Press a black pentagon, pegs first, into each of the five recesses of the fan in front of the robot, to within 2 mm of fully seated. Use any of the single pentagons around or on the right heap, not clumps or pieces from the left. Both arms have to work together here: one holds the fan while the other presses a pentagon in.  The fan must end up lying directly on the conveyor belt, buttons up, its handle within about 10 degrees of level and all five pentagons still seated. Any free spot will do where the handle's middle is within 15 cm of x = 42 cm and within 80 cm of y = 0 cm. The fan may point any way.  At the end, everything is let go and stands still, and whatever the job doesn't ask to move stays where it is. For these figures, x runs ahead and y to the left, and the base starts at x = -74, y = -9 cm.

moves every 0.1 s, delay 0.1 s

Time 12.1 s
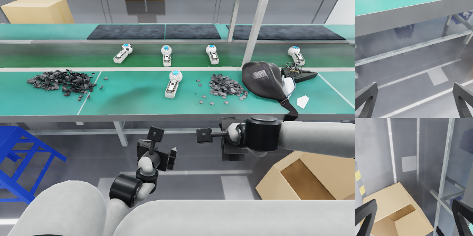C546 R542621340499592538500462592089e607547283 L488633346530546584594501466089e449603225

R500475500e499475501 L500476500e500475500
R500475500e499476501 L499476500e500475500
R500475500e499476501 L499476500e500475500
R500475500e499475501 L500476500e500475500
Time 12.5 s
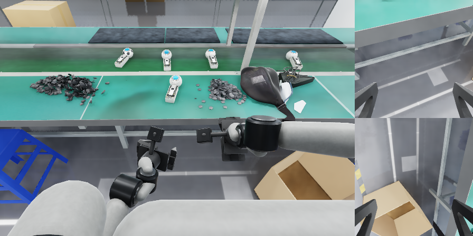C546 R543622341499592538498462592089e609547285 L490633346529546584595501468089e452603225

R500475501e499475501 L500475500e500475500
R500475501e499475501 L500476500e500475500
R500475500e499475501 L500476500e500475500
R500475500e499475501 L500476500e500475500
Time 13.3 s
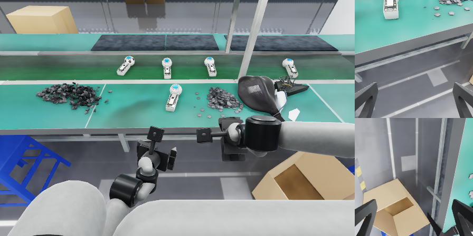C545 R539626338499592538500462592089e604552281 L486637345530546583594501465089e445607224

R500489500e499490501 L499489500e500489500
R500495500e499495501 L500494500e500494500
R499496500e499496501 L500496500e500496500
R500496500e499496501 L500497500e500496500
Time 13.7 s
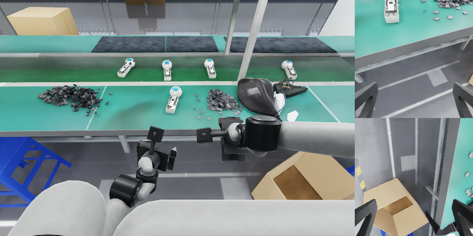C546 R543628339499592538500462592089e608554282 L489640345530546583594501466089e449609225

R500496500 L500496500
R500496500 L500496500
R500496500 L500496500
R500496500 L500496500
R500496500 L500496500
R500496500 L500496500
R500496500 L500496500
R500497500 L500496500
R500497499 L500496500
R500496500 L500496500
R500496500 L500496500
R500496500 L500496500
R500496500 L500496500
R500496500 L500496500 B505500500
R500496500 L500496500 B510500500
R500496500 L500496500 B515500500
R500496500 L500497500 B518500500
R500496500 L500496500 B519500500
R500496500 L500496500 B519500500
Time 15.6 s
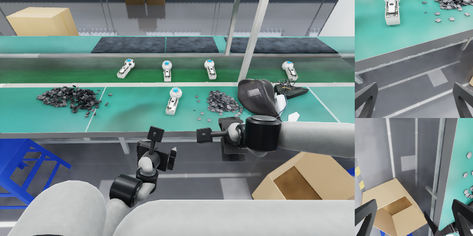C546 R546626343499592538499462592089e612551286 L493637349530546584594501466089e453607228

R500496500 L500496500 B519500500
R500496500 L500496500 B519500500
R500496500 L500496500 B519500500
R500497500 L500496500 B518500500
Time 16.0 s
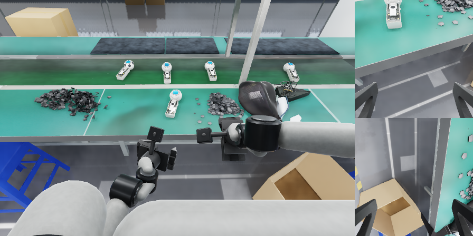C546 R541624340499592538500462592089e606550282 L488636347530546583594501465089e447605226

R500496500 L500496500 B518500500
R500496500 L500496500 B518500500
R500496500 L500496500 B519500500
R500496500 L500496500 B519500500
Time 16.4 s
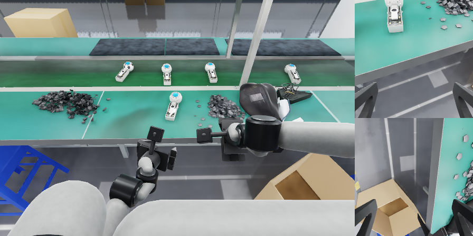C546 R544627344499592538499462592089e610552287 L491638350529546584594501467089e452608228

R500496500 L500497500 B519500500
R500496500 L500496500 B519500500
R500496500 L500496500 B519500500
R500497500 L500496500 B519500500
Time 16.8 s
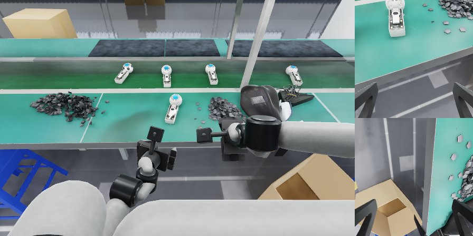C545 R545621341499592538499462592089e611547284 L492632347530546584594501466089e452602226

R500496500 L500496500 B519500500
R500496500 L500496500 B519500500
R500496500 L500497500 B519500500
R500496500 L500496500 B519500500
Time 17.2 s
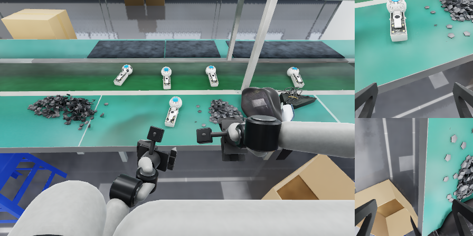C546 R544622342499592538500462592089e609548285 L490633349530546583594501466089e450603228

R500496500 L500496500 B518500500
R500496500 L500496500 B518500500
R500496500 L500496500 B518500500
R500496500 L500496500 B519500500
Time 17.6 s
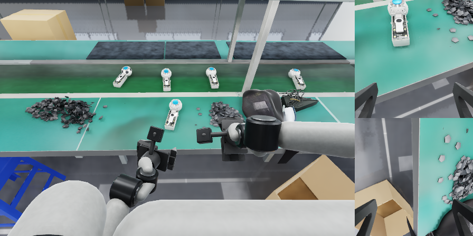C546 R542625340499592538499462592089e607550284 L488636346529546584594501467089e449606225

R500496500 L500496500 B519500500
R500496500 L500496500 B519500500
R500496500 L500496500 B519500500
R500496500 L500496500 B519500500
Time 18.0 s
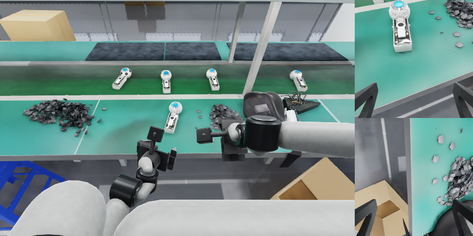C545 R542623342498592538498462592089e608549286 L488635347528546584595501468089e451605225

R500497500 L500496500 B519500500
R500497500 L500496500 B519500500
R500496500 L500496500 B519500500
R500496500 L500497500 B519500500
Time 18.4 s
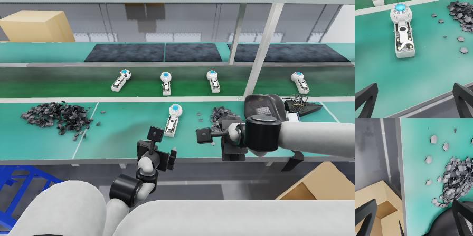C547 R545625338499592538499462592089e611550281 L491636344529546584594501467089e453606222

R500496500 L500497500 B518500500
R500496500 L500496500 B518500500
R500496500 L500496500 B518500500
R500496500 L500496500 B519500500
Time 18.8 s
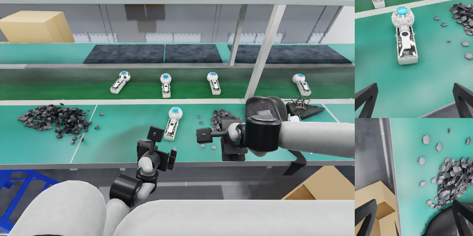C546 R539624341499592538500462592089e604550284 L486635348530546583594501466089e446605227

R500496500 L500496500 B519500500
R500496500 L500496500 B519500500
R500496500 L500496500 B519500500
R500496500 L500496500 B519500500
